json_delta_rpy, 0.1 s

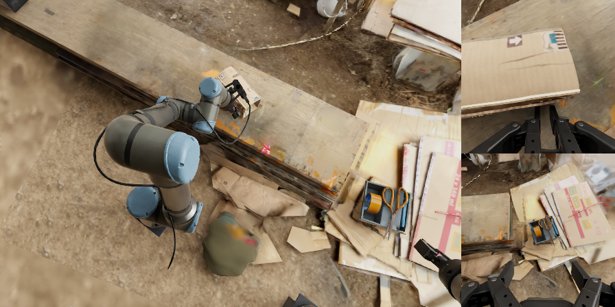R 369 -426 717, 49 2 -87, 1 -100 -1, 88. L 549 357 349, 34 -16 -93, -42 -91 0, 17. Camera 51 23 1545, 25 18 -95, 59 -81 0

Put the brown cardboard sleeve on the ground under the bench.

{"left": {"position": {"x": 5.2, "y": -3.9, "z": 0.5}, "rotation": {"roll": -0.2, "pitch": 0.1, "yaw": 1.8}, "grip": 0.19}}
